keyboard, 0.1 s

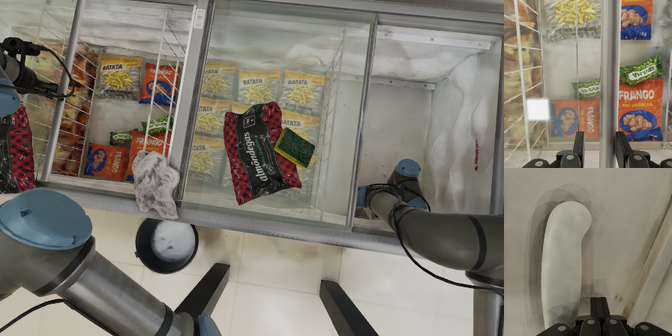R 457 1322 -71, -4 82 -57, 27 -54 -80, 2. L -658 859 310, 0 100 -1, 99 0 -14, 31. Camera 1343, -6 99 10, 100 6 0

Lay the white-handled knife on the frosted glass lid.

R> a2 w7 i2 j1 x1 L> x1
